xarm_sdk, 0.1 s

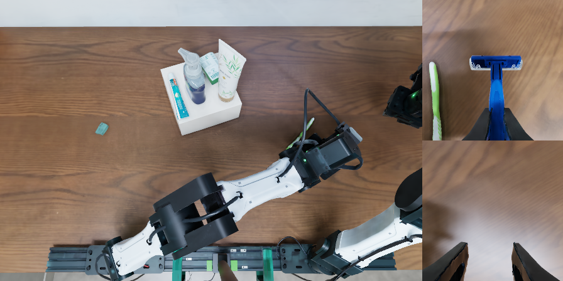R 359 -455 132, 16 -8 -98, -48 -88 0, 31. L 276 -285 92, 44 -57 -69, -79 -61 0, 10. Camera 65 33 788, 32 0 -95, 0 -100 0
right.set_servo_cartesian([359.0, -455.0, 132.4, -180.0, -10.2, -28.6])
right.set_gripper_position(286)
left.set_servo_cartesian([276.3, -284.7, 92.5, 179.9, -46.1, -52.1])
left.set_gripper_position(92)

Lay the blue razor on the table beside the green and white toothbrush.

right.set_servo_cartesian([359.1, -455.1, 132.7, -180.0, -10.2, -28.6])
right.set_gripper_position(291)
left.set_servo_cartesian([302.4, -299.8, 77.2, 180.5, -45.1, -49.2])
left.set_gripper_position(27)
